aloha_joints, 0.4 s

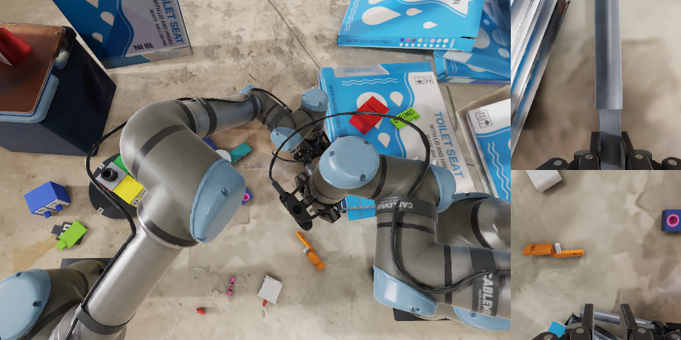R joints -13 -80 -134 -58 90 -49, 208 -143 291, 0 0 -100, 81 59 0, 26. L joints -132 -152 -68 -56 77 115, 423 -201 40, -25 -10 -96, -38 92 1, 19. Camera 75 7 945, 33 -1 -94, -1 -100 1
[-2.311, -2.655, -1.187, -0.970, 1.346, 2.015, 0.22, -0.227, -1.388, -2.345, -1.009, 1.564, -0.857, 0.29]

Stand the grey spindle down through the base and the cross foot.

[-2.304, -2.626, -1.201, -0.982, 1.343, 2.011, 0.00, -0.227, -1.388, -2.345, -1.009, 1.564, -0.857, 0.28]
